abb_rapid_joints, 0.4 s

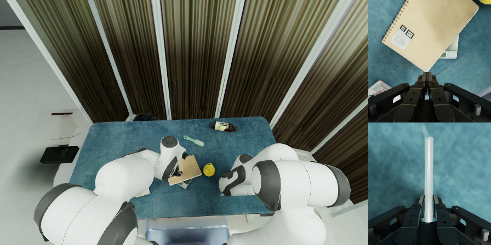R joints -8 10 5 -162 -6 172 9, 358 -256 27, 0 0 -100, -78 -62 0, 14. L joints -10 -9 -12 -155 -1 147 -35, 374 100 146, 1 2 -100, -53 -85 -2, 1. Camera -45 15 1099, 64 2 -77, 2 -100 -1
T_ROB_R: MoveAbsJ [-8.1,9.7,5.3,-162.3,-5.7,172.1,9.3], vmax, fine, tool0;
T_ROB_R: g_MoveTo 13.6;
T_ROB_L: MoveAbsJ [-10.4,-8.5,-12.5,-155.2,-0.8,146.7,-35.0], vmax, fine, tool0;
T_ROB_L: g_MoveTo 1.3;

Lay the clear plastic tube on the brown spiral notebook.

T_ROB_R: MoveAbsJ [-9.4,0.0,8.2,-163.8,1.0,163.7,4.5], vmax, fine, tool0;
T_ROB_L: MoveAbsJ [-7.0,-17.6,-5.6,-155.5,-2.0,137.9,-22.8], vmax, fine, tool0;
T_ROB_L: g_MoveTo 0.2;
